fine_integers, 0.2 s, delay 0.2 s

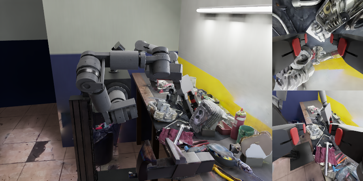R 375 -161 319, 31 76 -58, 92 -38 0, 106. L 653 14 25, 33 -34 -88, 73 68 1, 105. Base. Head 0 45. Camera 21 -1324 724, 14 93 -34, 99 -15 0
37473,-16062,31894,-20010,-13375,-10362,10600,65292,1394,2521,10718,24523,-2569,10533,0,0,0,3,7861

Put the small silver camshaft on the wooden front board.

37472,-16060,31893,-20017,-13391,-10358,10600,65325,654,2697,10727,24498,-2549,8979,0,0,1,0,7864
